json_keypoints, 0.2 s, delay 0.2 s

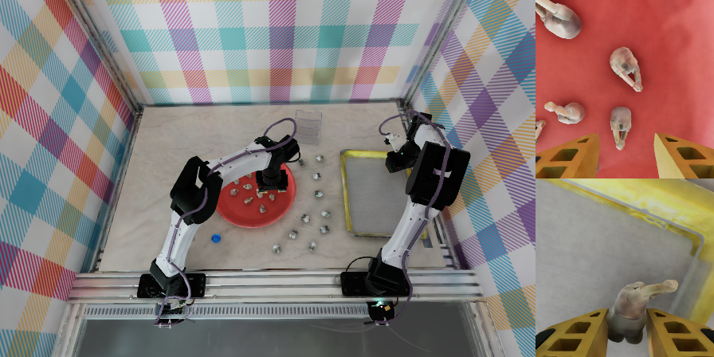R 396 -449 39, 11 1 -99, 28 -96 3, 23. L 309 -4 51, 4 -3 -100, 2 -100 3, 36. Camera -168 -3 946, 50 2 -86, -1 -100 -2
{"right": {"points": [382.3, -449.8, 158.1, 390.0, -428.6, 38.3, 402.1, -469.8, 39.5]}, "left": {"points": [305.0, 0.1, 171.2, 310.0, -32.2, 52.3, 309.0, 24.1, 50.3]}}

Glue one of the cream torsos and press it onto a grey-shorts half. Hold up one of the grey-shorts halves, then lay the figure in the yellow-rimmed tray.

{"right": {"points": [373.3, -448.0, 136.5, 372.8, -434.9, 16.8, 379.0, -453.9, 16.4]}, "left": {"points": [305.1, 0.1, 171.2, 310.2, -32.1, 52.3, 309.2, 24.5, 50.4]}}
